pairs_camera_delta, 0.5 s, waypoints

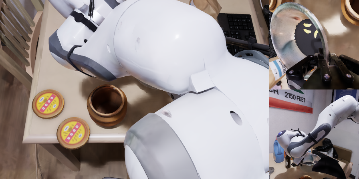R -16 -105 843, 45 37 82, -89 28 36, 14. Camera 853, 4 -43 -90

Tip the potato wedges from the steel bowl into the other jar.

position x=-74 y=+14 z=-132 rotation rx=-2.8 ry=-16.2 rz=+3.0 grip=-14
